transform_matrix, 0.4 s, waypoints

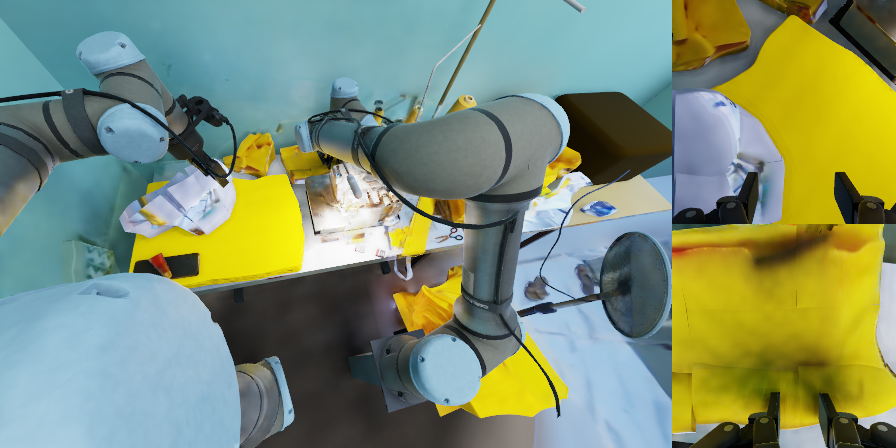R 701 -200 39, 2 1 -100, 13 -99 0, 32. L 537 170 220, 5 -19 -98, -74 -67 9, 62. Camera 69 4 740, 46 -19 -86, -22 -97 10
right matrix: 0.991 0.133 0.017 0.701 0.133 -0.991 0.005 -0.200 0.018 -0.003 -1.000 0.039; gripper: 0.032
left matrix: 0.672 -0.739 0.053 0.537 -0.719 -0.668 -0.194 0.170 0.178 0.092 -0.980 0.220; gripper: 0.062

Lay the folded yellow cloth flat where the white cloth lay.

right matrix: 0.991 0.135 0.018 0.700 0.135 -0.991 0.007 -0.200 0.018 -0.004 -1.000 0.035
left matrix: 0.605 -0.795 0.042 0.517 -0.778 -0.602 -0.178 0.191 0.167 0.075 -0.983 0.220; gripper: 0.067
